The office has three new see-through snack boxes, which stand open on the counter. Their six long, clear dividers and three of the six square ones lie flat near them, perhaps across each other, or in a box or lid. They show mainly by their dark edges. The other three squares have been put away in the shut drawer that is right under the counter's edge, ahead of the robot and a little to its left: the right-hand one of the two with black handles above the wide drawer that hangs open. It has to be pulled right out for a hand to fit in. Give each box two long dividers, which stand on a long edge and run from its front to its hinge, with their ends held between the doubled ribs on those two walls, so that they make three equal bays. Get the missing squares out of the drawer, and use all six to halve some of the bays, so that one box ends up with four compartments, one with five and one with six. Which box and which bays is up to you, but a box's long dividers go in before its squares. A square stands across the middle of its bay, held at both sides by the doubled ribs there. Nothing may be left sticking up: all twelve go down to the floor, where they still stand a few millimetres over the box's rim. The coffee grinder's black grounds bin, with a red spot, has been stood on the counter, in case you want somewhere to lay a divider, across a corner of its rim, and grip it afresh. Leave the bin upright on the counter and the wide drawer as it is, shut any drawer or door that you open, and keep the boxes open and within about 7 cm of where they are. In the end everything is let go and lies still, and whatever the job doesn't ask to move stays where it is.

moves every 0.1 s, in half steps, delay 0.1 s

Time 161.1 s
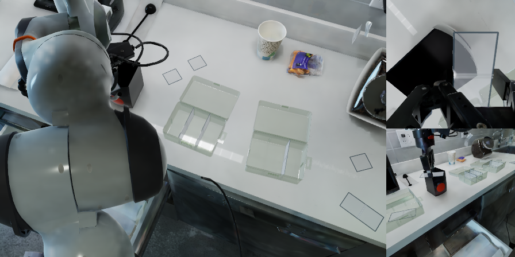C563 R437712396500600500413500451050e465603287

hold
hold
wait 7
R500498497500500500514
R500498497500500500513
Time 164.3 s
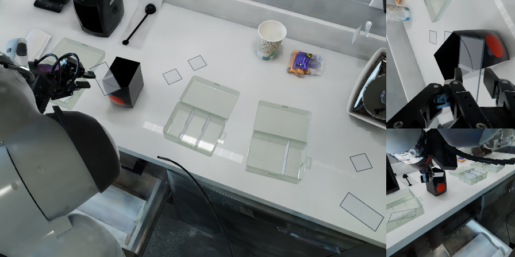C563 R432703389575552542456586473030e450604286

R482554521544500432500
R480558526542500436500
R480554528535500448500
R478548527528500459500
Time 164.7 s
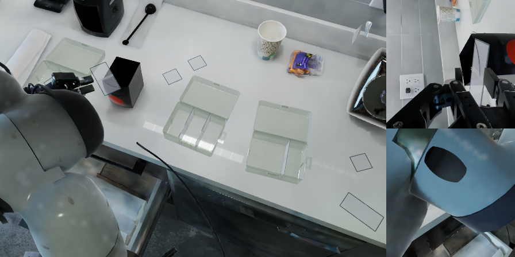C563 R432706389586511550491599493030e442614299

R480538526517500477500
R482528521511500491500
R485520519
R486514518
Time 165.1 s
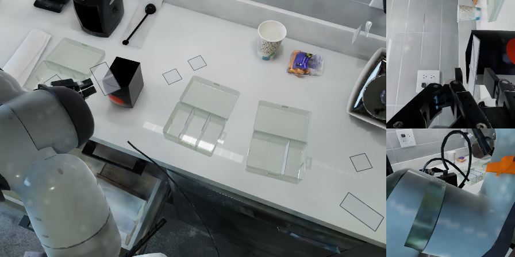C563 R432709390587499550501600500030e436622306

R486514515
R486516512
R489518509
R492518507
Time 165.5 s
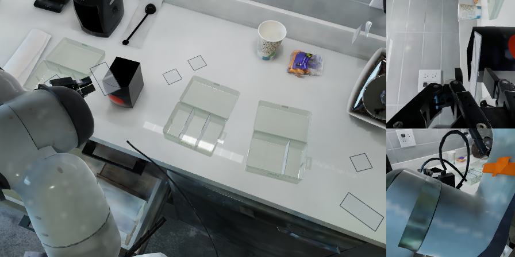C563 R431709391587499550501600501030e436623307

R495512504
R498506501
hold
R500496500
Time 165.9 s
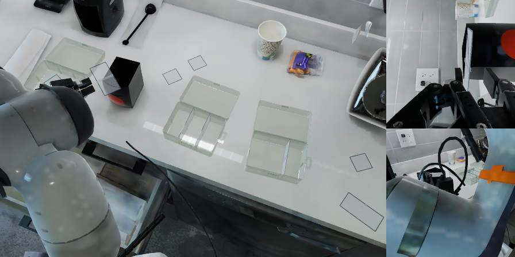C563 R430711392587499550500600501030e435624308

R500494500
R502496499
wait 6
R511498504
R521498508
R529498515
R534498518
